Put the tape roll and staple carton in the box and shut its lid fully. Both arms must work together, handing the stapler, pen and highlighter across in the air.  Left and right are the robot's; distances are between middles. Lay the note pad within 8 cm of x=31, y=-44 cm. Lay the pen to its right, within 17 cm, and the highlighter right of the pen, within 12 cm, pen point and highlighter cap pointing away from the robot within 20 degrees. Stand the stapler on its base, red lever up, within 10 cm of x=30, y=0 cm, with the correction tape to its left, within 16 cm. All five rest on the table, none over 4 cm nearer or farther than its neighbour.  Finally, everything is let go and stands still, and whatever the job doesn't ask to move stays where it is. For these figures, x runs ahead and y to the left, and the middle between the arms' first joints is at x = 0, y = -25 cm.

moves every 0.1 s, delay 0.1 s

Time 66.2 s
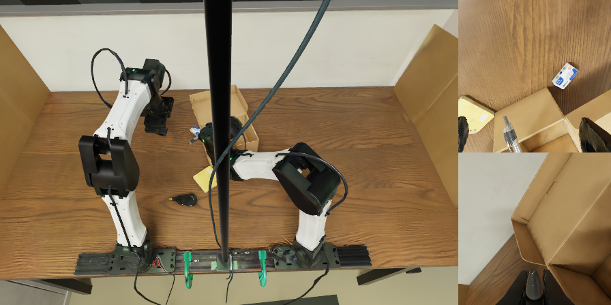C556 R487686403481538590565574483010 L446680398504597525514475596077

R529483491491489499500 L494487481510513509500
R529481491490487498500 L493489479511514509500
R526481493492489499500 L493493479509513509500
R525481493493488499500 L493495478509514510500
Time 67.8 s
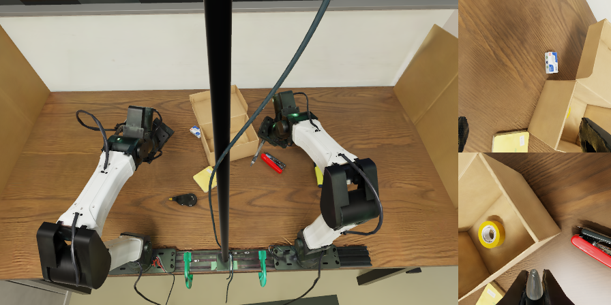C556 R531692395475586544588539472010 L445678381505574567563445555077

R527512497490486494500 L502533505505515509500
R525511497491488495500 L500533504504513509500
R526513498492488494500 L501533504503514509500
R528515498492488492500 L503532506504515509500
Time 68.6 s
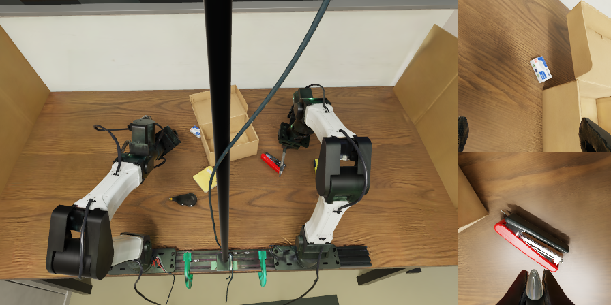C556 R550703391483598513597519483010 L448688391515559580582447524077

R533525496488488491500 L509537513507522513500
R529523496490489491500 L510528518509522513500
R527522496490489492500 L510519521510522513500
R524521497491490492500 L510519522511523513500
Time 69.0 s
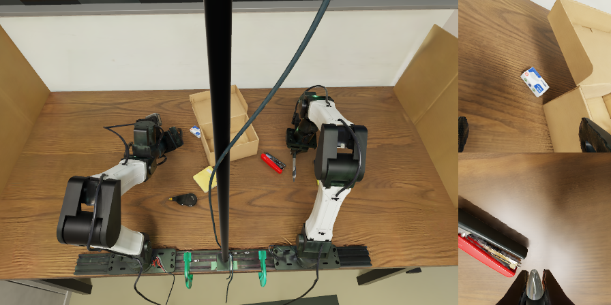C556 R559712390491600498599509491010 L450695400524550583590455501077

R523521497491491492500 L511517525512524514500
R519519496491492494500 L513515527513524514500
R516518496492494495500 L513514528514525514500
R510521493493495497500 L513513526513524514500
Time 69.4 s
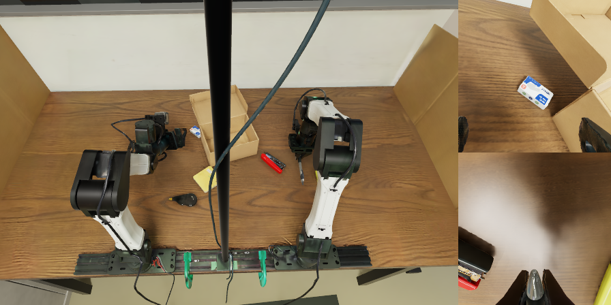C556 R565719389498599487600502499010 L452701409536544583592468477077

R505524488493496498500 L512514524512523514500
R503520492496498499500 L512512521511522513500
R502516496 L510512519511521511500
R502513496499500500500 L509510517510519510500
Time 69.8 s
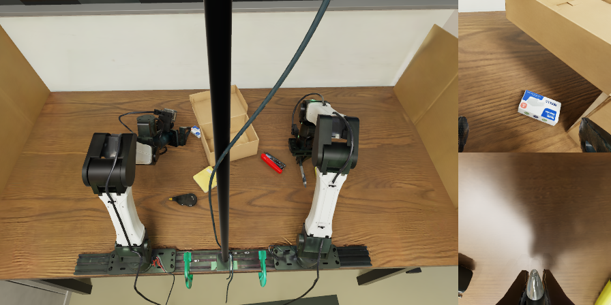C556 R567724388500598482600501503010 L455707418547541578588482456077

R502511497 L509510515509517510500
R501508495 L508510511508516509500
R501508492 L507512508506514508500
R501507492 L504512503504510505500
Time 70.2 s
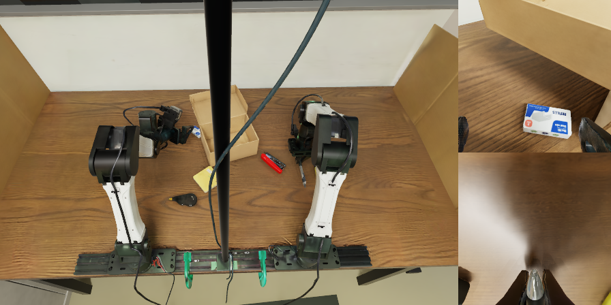C556 R567726389500599483600500504010 L458711424556540573580495441077

R501507492 L505510499503508503500
R501507492 L507507497502506502500
R501507492 L508506498502505501500
R501506493 L509506499502505501500
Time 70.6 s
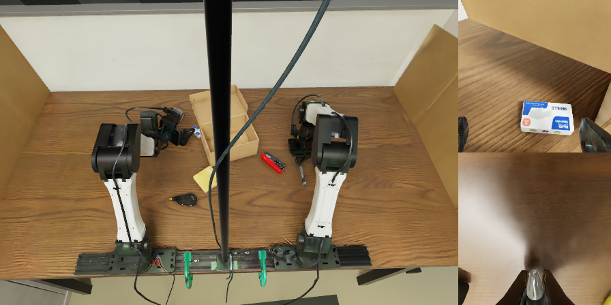C556 R567727389500598482600501504010 L459713424558541570578498437077

R501504495 L509507498502505500500
R501503496 L508505498501504500500
R501503496 L509502498501503499500
R501503496 L510500499501503498500
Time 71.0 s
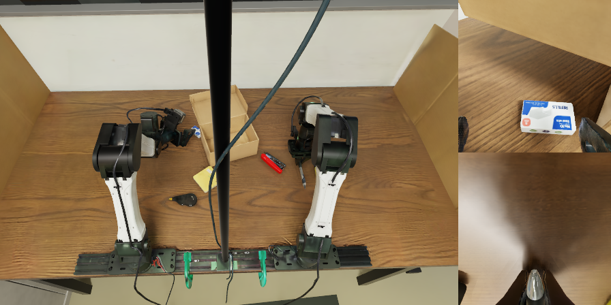C556 R567727388500598482600501504010 L459714424558541570577499437077

R501503496 L509500499
R501503496 L507502498
R501503496 L506502498
R501503496 L506502498
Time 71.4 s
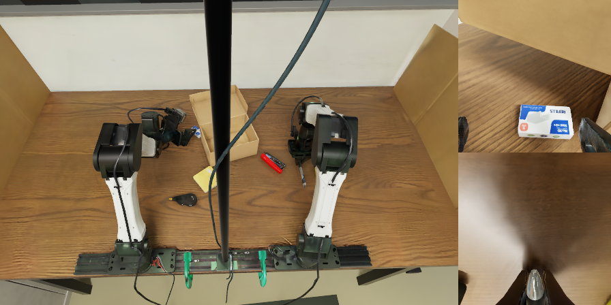C556 R567727388500598482600501504010 L460713425559540570577500436077

R501503496 L506502498
R501503496 L506502498
R501503496 L505502498
R501503496 L503502499
R501503496
R501503496
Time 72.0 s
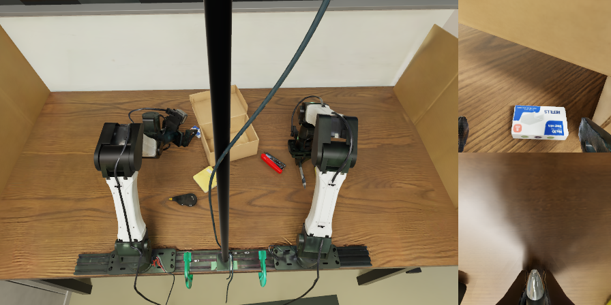C556 R567727388500598482600501504010 L461714424561539569576498435077

R501503496
R501503496
R501503496
R501503496
R501504496499500500519 L492502499500503501507
R501504496499500500519 L485503498500507502507
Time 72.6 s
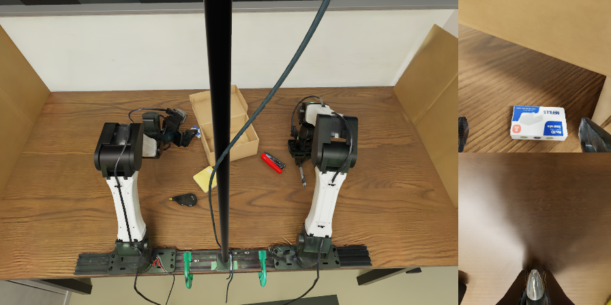C556 R568727388501598482600499503017 L462714424562539568575498434081

R499504496499500500511 L486509498501515502500
R496504496 L485512500503520501500
R494490501501500502500 L493511500504521501500
R492476507503500503500 L500508498505520501500
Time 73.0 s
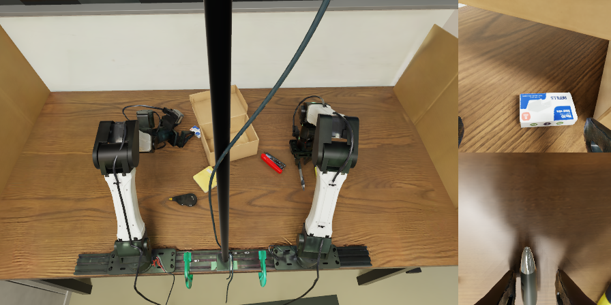C556 R569727389502598482600499503028 L458719425571542557565494424084

R492471512505500504500 L503502498507516501500
R491466510508496505537 L501500501507513500500
R491466504509492505537 L498502502504511500500
R489463502514486506518 L504506501503510500500
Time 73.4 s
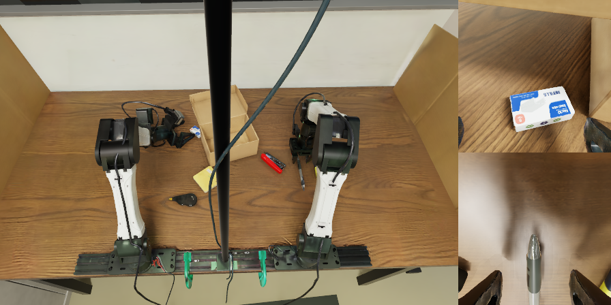C556 R567723389500598482600501504055 L460720425578540548554495416084

R487463502517482507500 L511508501504508500500
R481466502517478508500 L509507499503506500500
R476469502517476508500 L505505497501504500500
R473472499516475508500 L503501497502503500500
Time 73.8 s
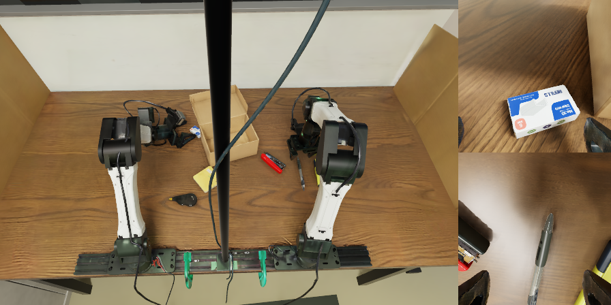C556 R565715388496600495598505521065 L461722426581539544549496413084

R471472498517475508500 L501500498
R468474497517474509500 L501500498
R468475496517474509500 L501500498
R467479495517475509500
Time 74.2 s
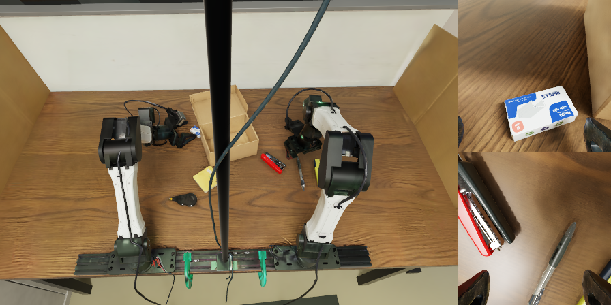C556 R560709388489599509590506543065 L462722426582538543548497412084

R468483494517476509500
R469487494516477509500
R471490494515478508500
R476495496513480506500
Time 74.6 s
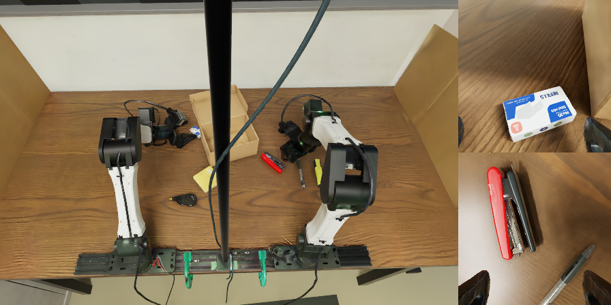C556 R553707386478595522577503564065 L462722426582538543547499412084

R479498496512482505500
R484500497508487504500
R486500497504491503500
R488499499503494503500
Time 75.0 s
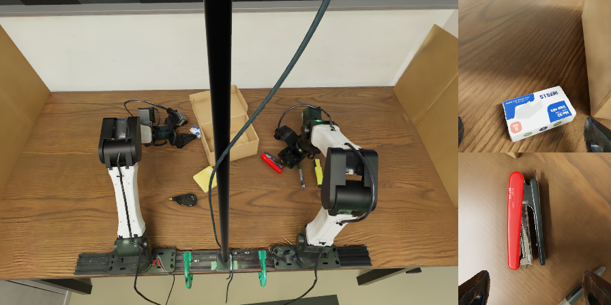C556 R550710385473593525569500573065 L462722426582538543547498412084

R489500500502495503500
R489501499501496503500
R490503499501497503500
R490505499500498503500
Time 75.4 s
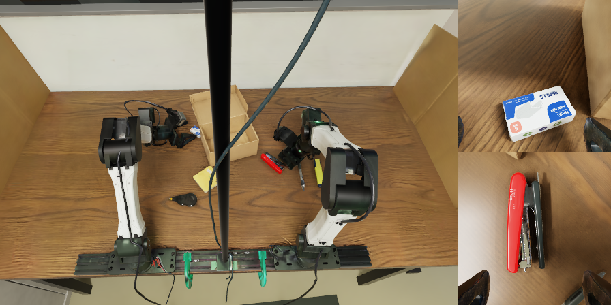C556 R550711386473593526567499574065 L462722426582538543547498412084

R490505498500498503500
R490502499500498503500
R490499498500498503500
R490498499500498503500
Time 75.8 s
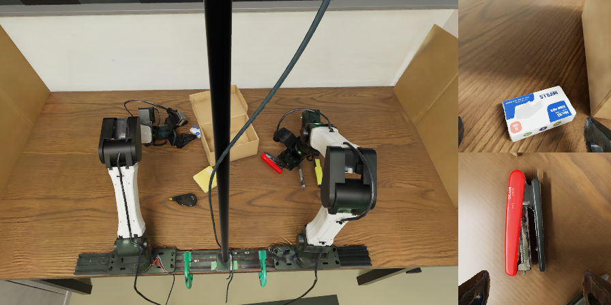C556 R550713386473593525567499574065 L462722426582538543547498412084

R490498499501498503500
R490498499501498503500
R492498499500498502500
R494497500
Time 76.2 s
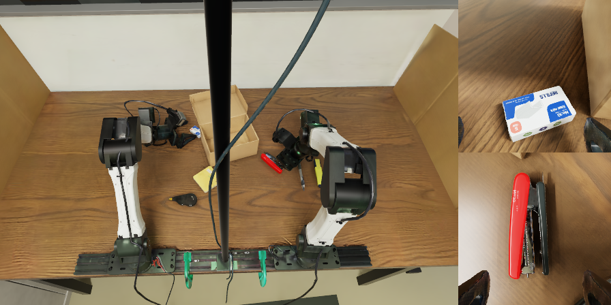C556 R549713385471592525566500575065 L462722426582538543547498412084

R497497500
R499497500
R500498500
R500498500
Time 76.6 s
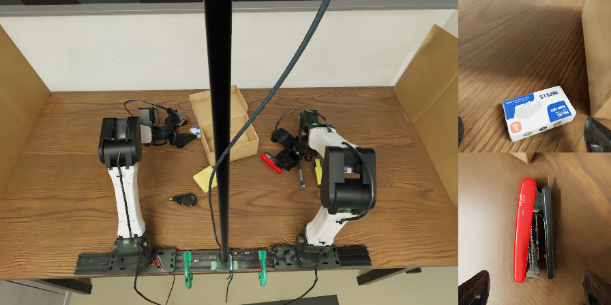C556 R547713385470592524565501576065 L462722426582538543547498412084

R500498501
R500498501
R501498501
R501498501
R501498502
R501498502
R501498502
R501498502
R501498502
R501498502
R500498502
R500498502
R501498502
R501498501
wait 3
R498508502501499500495 L502504502499498501500
R497516503501498500495 L505506505499496502500
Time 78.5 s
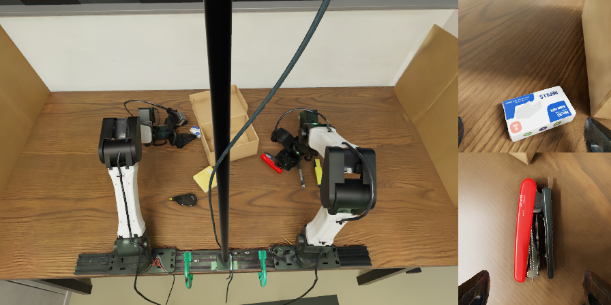C556 R547712385470592525566501575064 L462722426582538543547498412084

R495526502500496500493 L508507506499496502500
R493538495496495500500 L510509505498497501500
R492545490493496501500 L509510505498497501500
R492543488493497501500 L507508506498498501500
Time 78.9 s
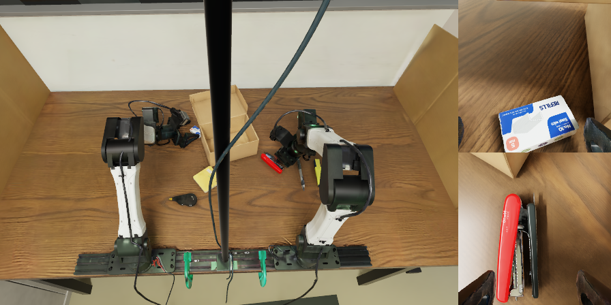C556 R547715390470590530565496576056 L465723427581539544548499412084

R493536488494498501500 L507504506
R493532487494498501500 L508501508501499500500
R494527487494498500495 L505500508
R496524486493498500495 L503500507
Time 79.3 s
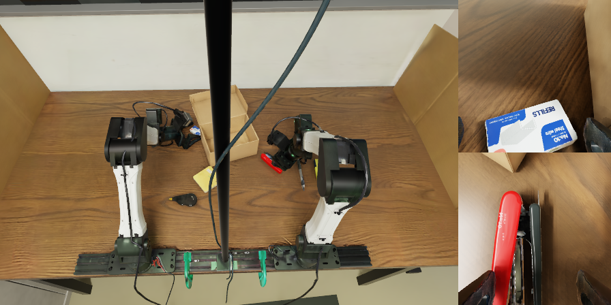C556 R545721391469590530564496577055 L468725427582539543547498412084

R497524485493499500490 L500499506
R498524485493499500490 L500500506
R499524485493499499490 L501500505501499501495
R500524485493499499490 L502500503501500500495
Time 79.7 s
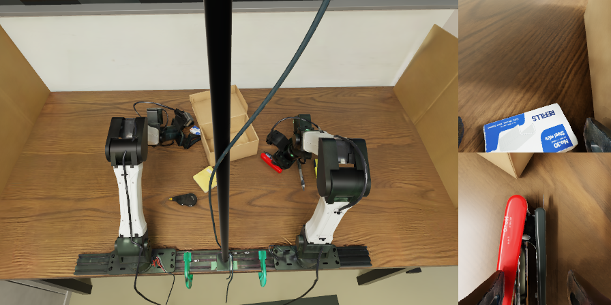C556 R544721391468590530563497578042 L468725428582539543547497412083

R501523485493499498490 L501500502501501500490
R502523485493500498490 L501500502500500500490
R503523485493500497490 L501500502500500500490
R504523486493500497490 L501499502500500500490
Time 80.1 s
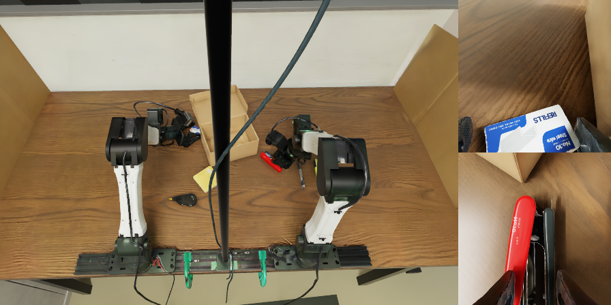C556 R543721391465589529562499578027 L468725428582539543547498412070

R505508491495500496490 L501500502500500500490
R506494496498501496491 L501500502500500500490
R507485501500501495494 L501500502500500500490
R502478492500503499500 L501499501500500500490
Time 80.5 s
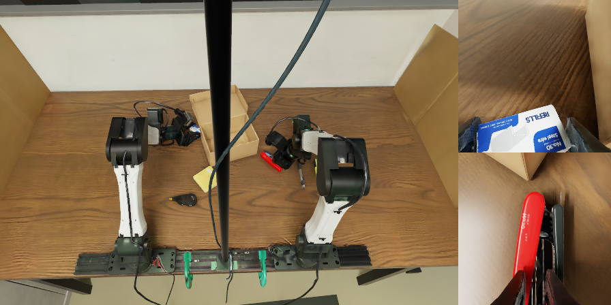C556 R543721389466590526562501578014 L468725428582539543547498412059

R495472483500505505500 L500500501500500500495
R490470476500506509500 L500500500500500500495
R483477468498508512500 L490492494500501500495
R477484463496508514500 L480484487500501499505
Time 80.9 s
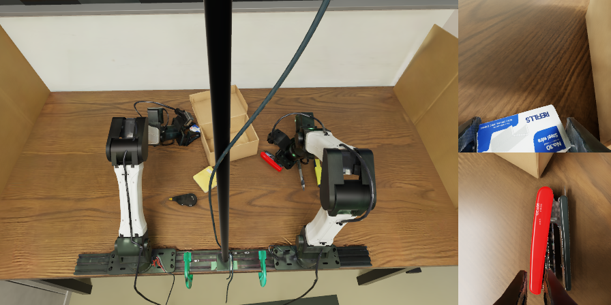C556 R543713384466590528566502575013 L468725428582539543547497412058

R479489470496507513500 L481482486
R479491473495506512500 L473476483502499500500
R478494473494506512500 L469468479502497501500
R478495472494505512500 L469463479503497502500
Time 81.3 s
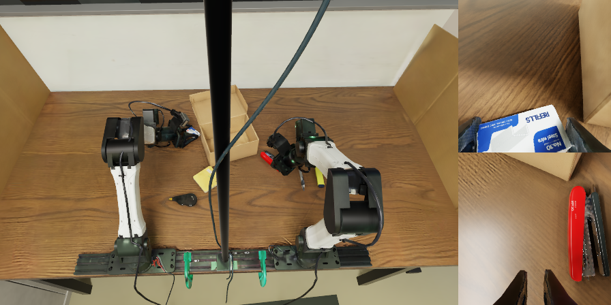C556 R538708376459586529570510570013 L464724424582541540548491413058

R478495475495505512500 L481454479503494504500
R477495477495505512500 L495451477501491506500
R477496478495505511500 L501454476498489507500
R479497481496505510500 L505456476496487507500
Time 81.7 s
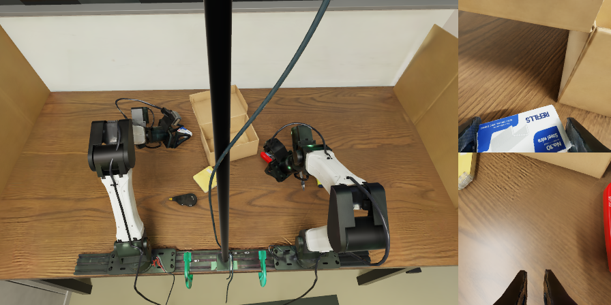C556 R531706368451583528572520566013 L459711416576546546555491417058

R480498482495504510500 L506460475494486507500
R481499481494504510500 L505462474493484507500
R486500485495503508500 L501471483496487506500
R486500487495503507500 L502469488498487505500
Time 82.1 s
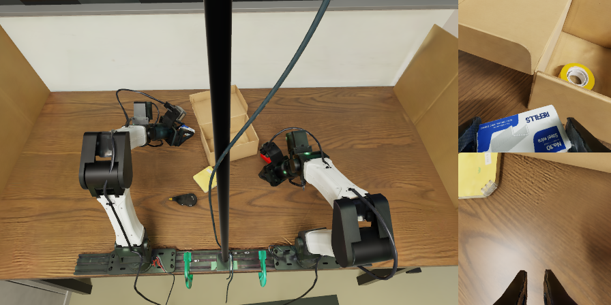C556 R526705364447580527573527563013 L463700410569553549563489423058

R485501487496502507500 L503469489497486505500
R483502486495502507500 L508461487498485505500
R487502487495502506500 L505462491501488504500
R488502488495502506500 L509462494500486504500
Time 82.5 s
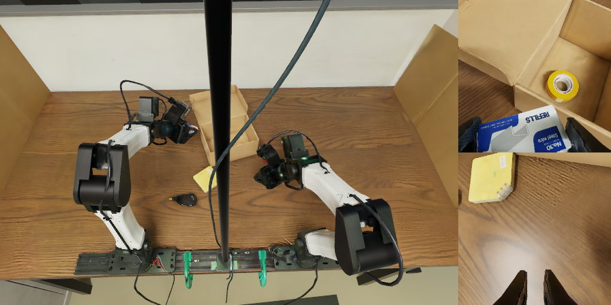C556 R522705361443578526572532561013 L467692405561560553571488431058

R488502489496502506500 L513462496498485505500
R486502488496502507500 L520455497499483506500
R489502489496502506500 L514454501503485504500
R488503488495502506500 L516463507502483505500
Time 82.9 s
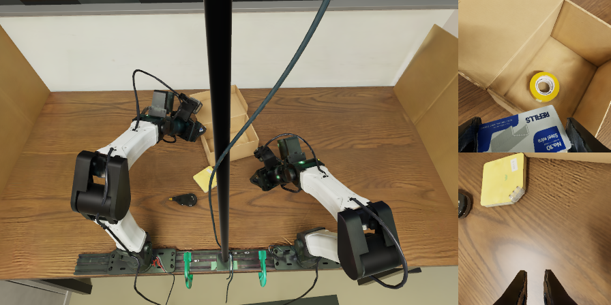C556 R518704359440576526572537559012 L475686401552568552578487439058

R486503489495501506500 L521475510498482506500
R488504489495501505500 L519482511498484505500
R489507489493501505500 L520491516498483505500
R489511489492501504500 L520495519497482506500
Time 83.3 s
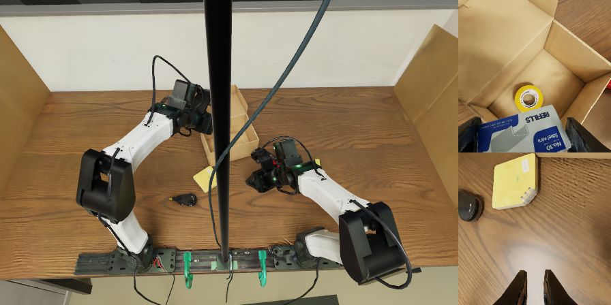C556 R515705358437574524571542557012 L485679402542573554585489448058

R488510490492501505500 L525496523498481506500
R488511490493501504500 L525497525498482506500
R492508491494501503500 L519500526499482505500
R496507492495501502500 L516502527500482505500
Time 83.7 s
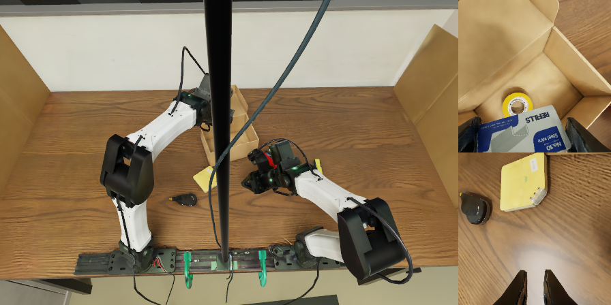C556 R511706356435572522570547554012 L498683408528581552592492462058

R499507493496500501500 L513504524500483504500
R499507493497499501500 L513505523500484504500
R499507494497499501500 L510505521500486504500
R499507494497499501500 L509506521501487503500
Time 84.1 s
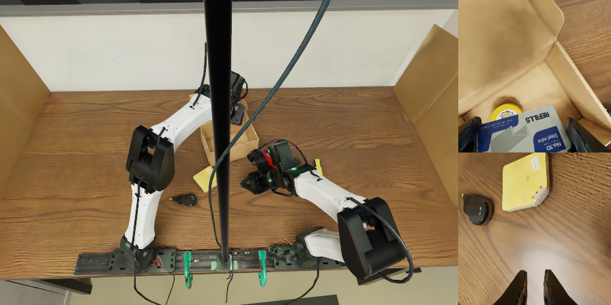C556 R511706356435572522570548553012 L504687413518585550596496473058

R499505495 L506506519501488503500
R499502497 L504506517501489503500
L502506514502490503500
L501505512502491502500
